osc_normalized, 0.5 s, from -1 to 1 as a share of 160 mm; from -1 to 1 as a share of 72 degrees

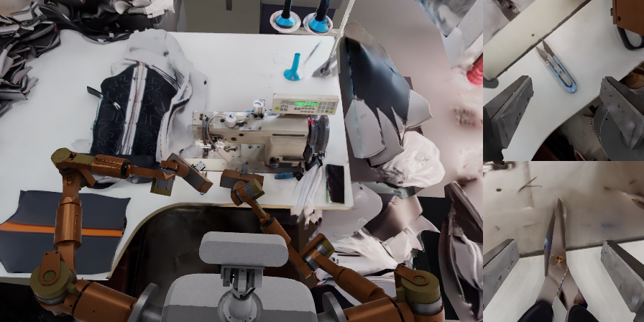R 507 -3 23, 65 -9 -75, -14 -99 0, 58. L 435 166 121, 26 -19 -95, -61 -79 0, 46. Camera -5 9 1235, 42 0 -91, 5 -100 2

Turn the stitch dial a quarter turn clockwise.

[-0.017, -0.254, 0.143, -0.259, -0.022, 0.060, -0.39, 0.000, 0.000, 0.000, 0.000, 0.000, 0.000, -0.11]
